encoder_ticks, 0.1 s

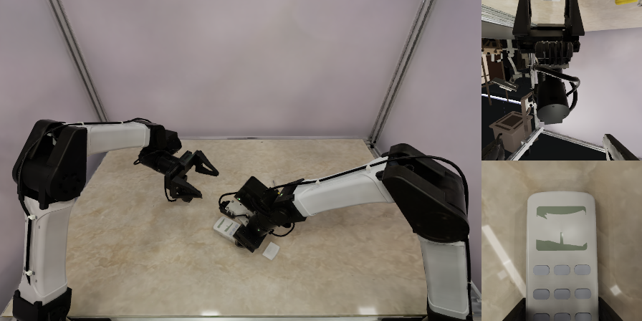R joints 58 117 73 -18 0 0, 246 2 16, 24 40 -88, 85 -53 0, 54. L joints -22 122 94 -70 80 -81, 296 100 181, -40 -90 -18, 92 -40 0, 80. Camera -166 7 644, 77 0 -64, 0 -100 -1
2709,3375,2877,1841,2053,2049,54,1797,3431,3115,1246,2954,1121,80

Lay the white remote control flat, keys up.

2708,3374,2873,1837,2049,2048,77,1797,3431,3115,1246,2954,1121,81
